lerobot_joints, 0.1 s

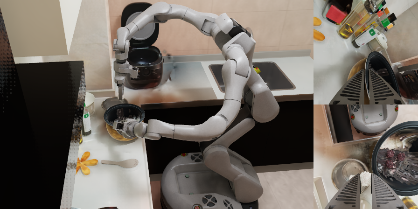R joints 58 -28 -126 -74 0 39 61, 565 -150 174, 7 -4 -100, 16 99 -3, 29. L joints 28 47 21 -85 -91 58 -9, 589 96 135, 41 -76 -49, -25 -62 74, 10. Camera 533 1569 1281, -9 -82 -56, -99 11 0
{"right_j1.pos": 58.2, "right_j2.pos": -28.3, "right_j3.pos": -125.8, "right_j4.pos": -74.3, "right_j5.pos": 0.5, "right_j6.pos": 38.9, "right_j7.pos": 60.9, "right_grip.pos": 25, "left_j1.pos": 27.6, "left_j2.pos": 46.7, "left_j3.pos": 21.3, "left_j4.pos": -85.4, "left_j5.pos": -91.0, "left_j6.pos": 58.0, "left_j7.pos": -9.4, "left_grip.pos": 8}

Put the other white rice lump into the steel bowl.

{"right_j1.pos": 54.6, "right_j2.pos": -30.5, "right_j3.pos": -127.0, "right_j4.pos": -69.8, "right_j5.pos": -9.2, "right_j6.pos": 44.5, "right_j7.pos": 53.2, "right_grip.pos": 25, "left_j1.pos": 27.6, "left_j2.pos": 46.7, "left_j3.pos": 21.3, "left_j4.pos": -85.4, "left_j5.pos": -91.0, "left_j6.pos": 58.0, "left_j7.pos": -9.4, "left_grip.pos": 4}
